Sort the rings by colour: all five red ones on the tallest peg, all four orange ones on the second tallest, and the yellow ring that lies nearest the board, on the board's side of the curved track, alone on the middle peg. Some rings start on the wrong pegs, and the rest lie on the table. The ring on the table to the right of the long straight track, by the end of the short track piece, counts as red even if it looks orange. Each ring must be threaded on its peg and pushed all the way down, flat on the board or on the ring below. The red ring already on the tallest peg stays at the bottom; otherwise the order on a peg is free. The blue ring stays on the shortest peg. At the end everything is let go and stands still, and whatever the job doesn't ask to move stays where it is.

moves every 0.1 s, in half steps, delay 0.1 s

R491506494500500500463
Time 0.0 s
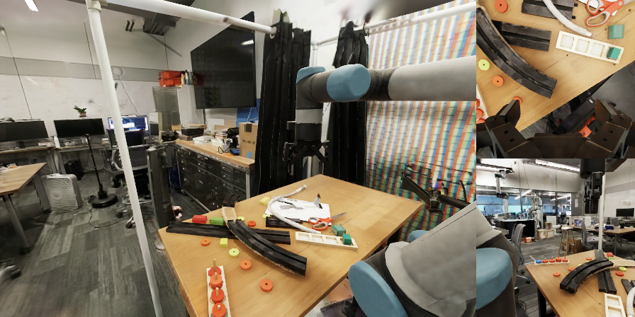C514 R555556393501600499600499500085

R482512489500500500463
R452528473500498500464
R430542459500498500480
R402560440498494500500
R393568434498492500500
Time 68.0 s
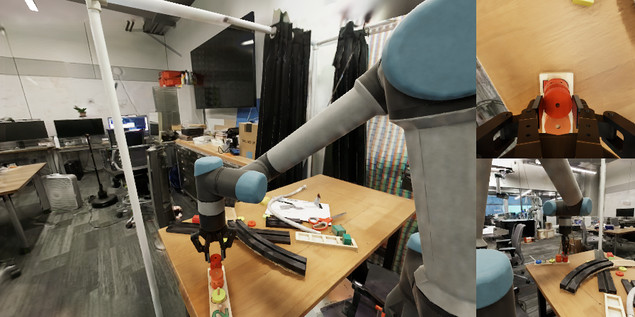C514 R482613372501600499598500518033

hold
R500508500
R498516500
R498520500
R500518500
R500514500
R500510500
R500506500500500500515
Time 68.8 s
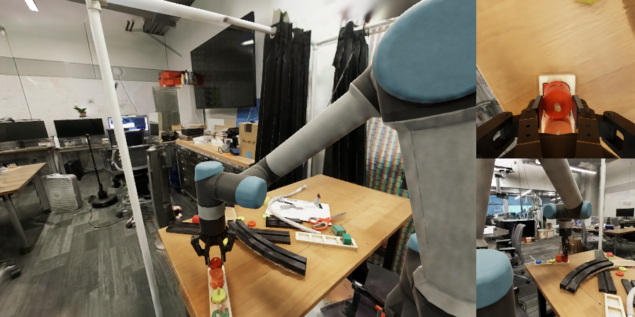C514 R482617372501600499598500518033

R500504500500500500515
R500488500500500500515
R500474500500500500507
R513456526500502500500
R525446554500504502500
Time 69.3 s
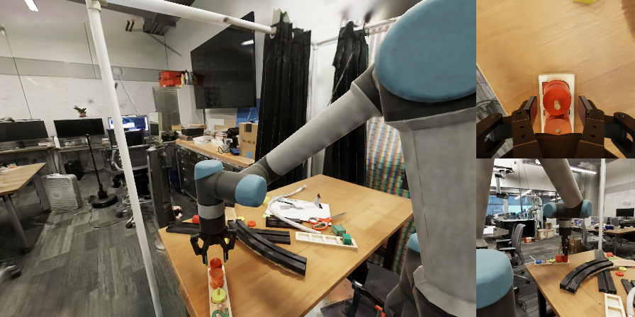C514 R483614373501600499598499518048

R545460599502514502500
R556478625502522502500
R566494644500532500500
R568494643500536502500
R567494641500538502500
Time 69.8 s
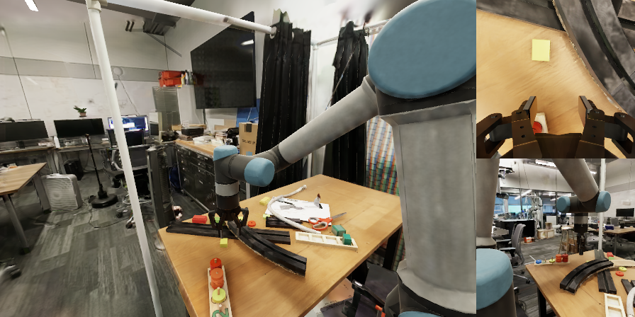C514 R495609400501600499600499500048

R567496641500538500500
R565496642500534500500
R566498644500532500500
R558518627500520500500
R550538608500512500500
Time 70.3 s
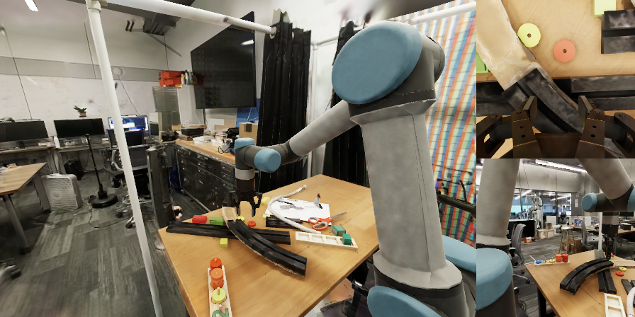C514 R511610432500600499596499474048

R529548562
R512544530
R501532504
R500522502
R500508502
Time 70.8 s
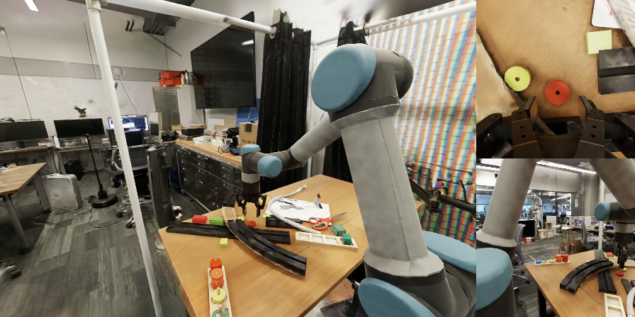C514 R514618440500600500596500472048

R500504502
hold
hold
R502516500
R502532500
R502544500
